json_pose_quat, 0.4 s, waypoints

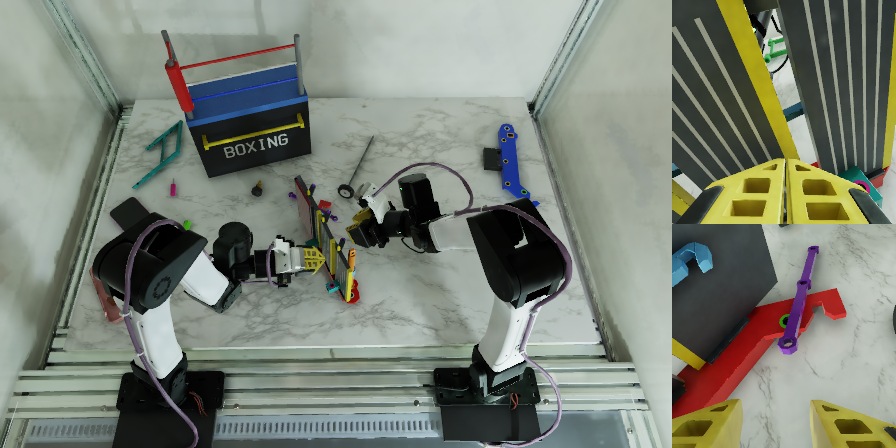R 345 -57 48, 29 79 -53, 87 -45 -19, 33. L 238 18 91, 13 -98 -15, -96 -9 -28, 0. Camera -170 -5 946, 50 -1 -87, -1 -100 1
{"right": {"position": [0.345, -0.057, 0.048], "rotation": [0.320, -0.771, -0.415, -0.363], "gripper": 0.033}, "left": {"position": [0.238, 0.018, 0.091], "rotation": [0.355, 0.494, -0.574, 0.548], "gripper": 0.000}}

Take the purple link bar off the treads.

{"right": {"position": [0.353, -0.059, 0.060], "rotation": [0.298, -0.760, -0.420, -0.396], "gripper": 0.032}, "left": {"rotation": [0.353, 0.495, -0.574, 0.549]}}
